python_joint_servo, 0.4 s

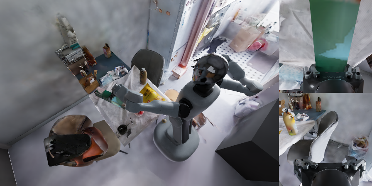R joints -135 50 111 122 56 -30 -49, 300 -448 219, 76 31 -57, 38 -93 1, 101. L joints 107 43 -44 -91 23 -8 26, 606 461 100, 53 20 -83, -42 91 -5, 72. Camera -98 659 1201, 41 -35 -84, -65 -76 0
right.servo_j([-2.351, 0.874, 1.943, 2.123, 0.979, -0.515, -0.857])
right.gripper.move(0.101)
left.servo_j([1.861, 0.756, -0.762, -1.584, 0.401, -0.145, 0.447])
left.gripper.move(0.072)

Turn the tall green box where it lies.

left.servo_j([1.948, 0.880, -0.807, -1.472, -0.002, 0.116, 0.672])
left.gripper.move(0.032)
